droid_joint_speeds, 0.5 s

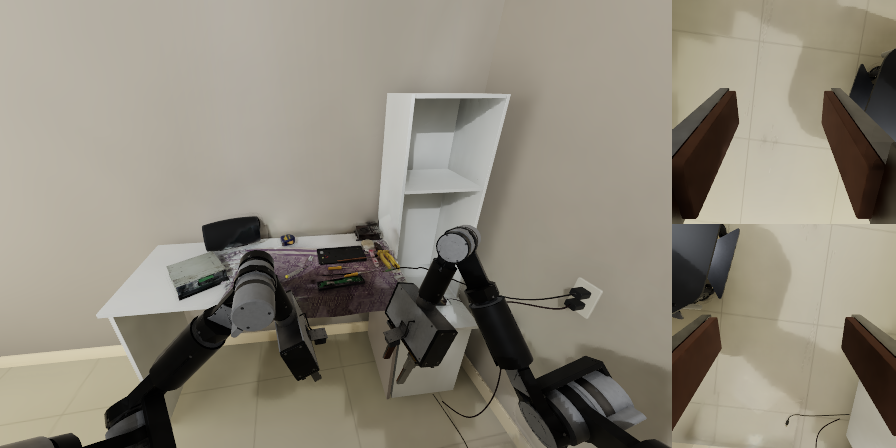R joints 154 -95 -111 -79 49 132 -57, 511 -127 127, -9 28 -95, 95 30 0, 53. L joints -130 -107 145 -103 -32 118 -6, 515 46 118, 9 -28 -96, -95 -30 0, 35. Torso joints 493. Base. Head 0 26. Camera 124 0 656, 90 0 -44, 0 -100 0

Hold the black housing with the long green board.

[0.00, 0.00, 0.00, 0.00, 0.00, 0.00, 0.00, 0.28, 0.00, 0.00, 0.00, 0.00, 0.00, 0.00, 0.00, 0.54, 0.000, 0.050, 0.007, -0.005, 0.00, 0.00]
